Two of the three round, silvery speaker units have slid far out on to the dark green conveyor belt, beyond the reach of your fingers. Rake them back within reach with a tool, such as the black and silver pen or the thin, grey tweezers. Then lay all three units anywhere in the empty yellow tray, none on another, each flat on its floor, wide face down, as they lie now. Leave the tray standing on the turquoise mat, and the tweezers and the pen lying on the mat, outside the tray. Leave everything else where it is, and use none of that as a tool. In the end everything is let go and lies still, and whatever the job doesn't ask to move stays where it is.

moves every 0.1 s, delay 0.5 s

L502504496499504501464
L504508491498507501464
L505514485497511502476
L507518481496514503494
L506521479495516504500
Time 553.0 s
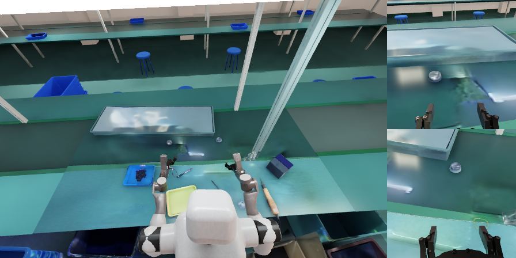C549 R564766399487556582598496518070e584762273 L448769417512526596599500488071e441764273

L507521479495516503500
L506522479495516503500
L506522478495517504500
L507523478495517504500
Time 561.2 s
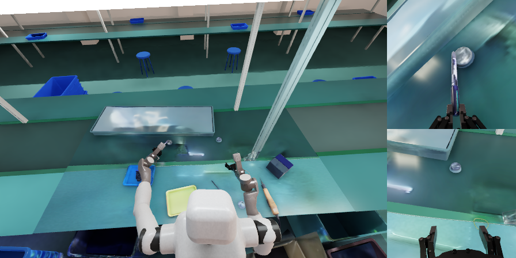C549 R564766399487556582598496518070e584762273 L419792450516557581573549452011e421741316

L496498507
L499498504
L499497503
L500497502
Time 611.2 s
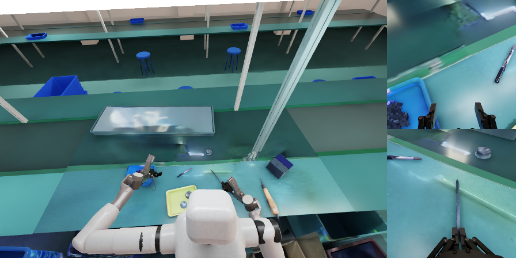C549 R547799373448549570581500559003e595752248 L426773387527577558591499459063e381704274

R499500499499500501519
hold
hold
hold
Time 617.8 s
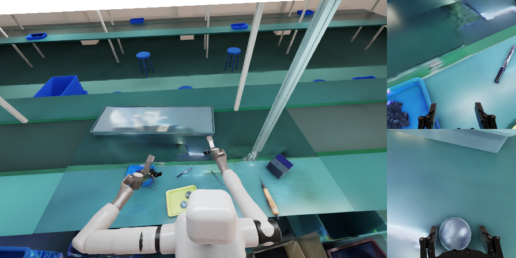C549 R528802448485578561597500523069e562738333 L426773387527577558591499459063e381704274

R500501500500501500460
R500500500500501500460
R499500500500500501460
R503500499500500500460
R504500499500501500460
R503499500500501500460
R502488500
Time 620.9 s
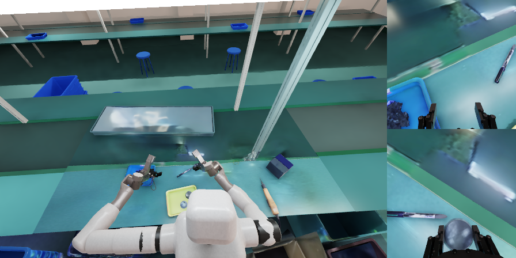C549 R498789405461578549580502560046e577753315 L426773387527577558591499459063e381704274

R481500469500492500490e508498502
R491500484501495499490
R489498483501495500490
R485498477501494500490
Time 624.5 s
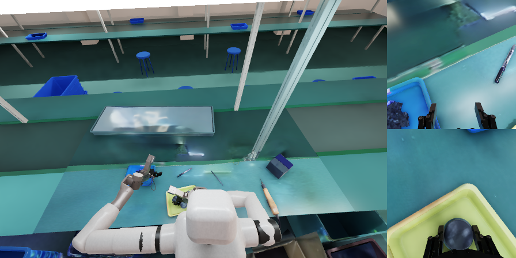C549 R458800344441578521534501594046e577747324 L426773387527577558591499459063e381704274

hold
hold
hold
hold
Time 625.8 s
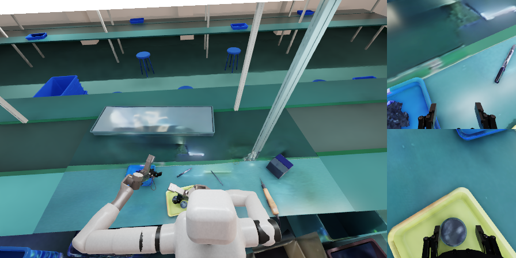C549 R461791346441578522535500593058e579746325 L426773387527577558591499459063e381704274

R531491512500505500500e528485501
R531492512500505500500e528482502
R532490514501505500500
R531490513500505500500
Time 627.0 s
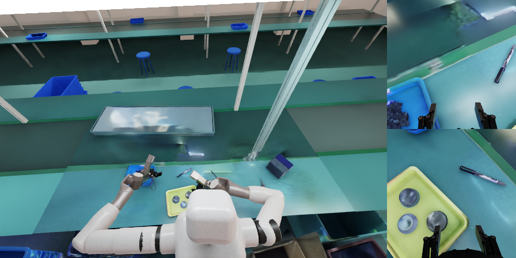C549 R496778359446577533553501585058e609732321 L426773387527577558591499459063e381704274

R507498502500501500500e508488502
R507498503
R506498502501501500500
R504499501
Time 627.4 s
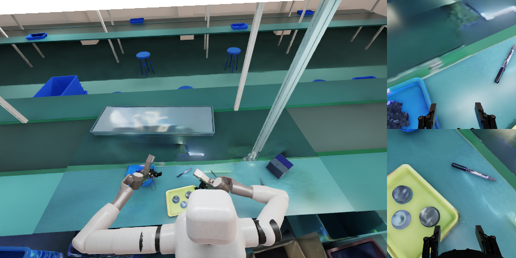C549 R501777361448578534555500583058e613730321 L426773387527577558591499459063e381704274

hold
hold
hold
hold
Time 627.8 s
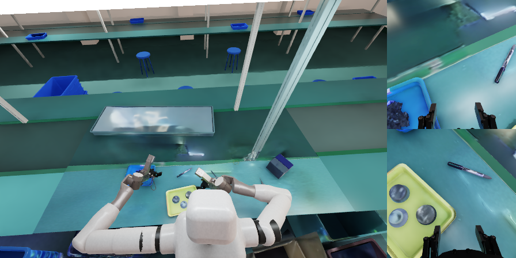C549 R503776362448578535557500582058e615726321 L426773387527577558591499459063e381704274

hold
hold
hold
hold
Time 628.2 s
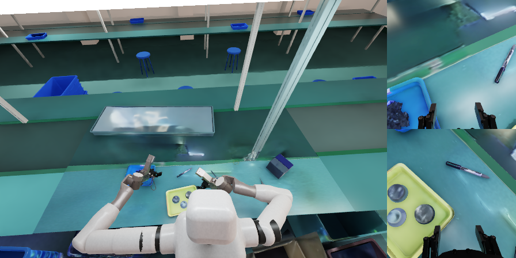C549 R504775362448578536557500582058e616726320 L426773387527577558591499459063e381704274

hold
hold
hold
hold
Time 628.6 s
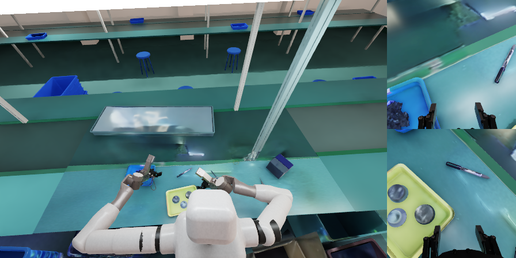C549 R504775362448578536557500582058e616726320 L426773387527577558591499459063e381704274

hold
hold
hold
hold
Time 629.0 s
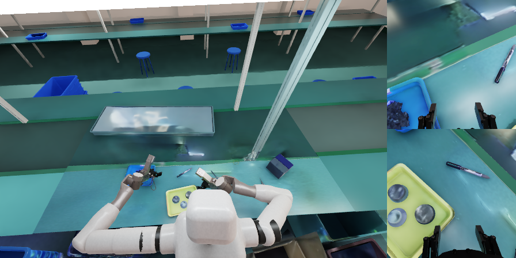C549 R504775362448578536557500582058e616726320 L426773387527577558591499459063e381704274

done
